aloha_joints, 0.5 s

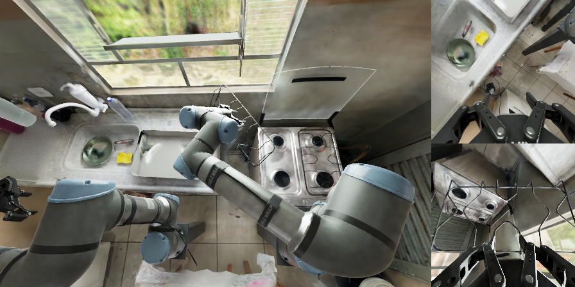R joints -34 -105 -85 -99 49 -61, 550 -40 385, 40 -58 -71, 83 56 1, 61. L joints -2 -96 -91 -83 90 138, 149 829 383, -1 0 -100, -77 -64 0, 88. Camera 145 -1 1083, 37 9 -93, 3 -100 -8
[-0.032, -1.678, -1.580, -1.456, 1.573, 2.409, 1.00, -0.599, -1.837, -1.489, -1.727, 0.855, -1.064, 0.70]

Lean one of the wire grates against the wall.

[-0.032, -1.678, -1.580, -1.456, 1.573, 2.409, 1.00, -0.590, -1.950, -1.365, -1.596, 0.862, -1.273, 0.25]
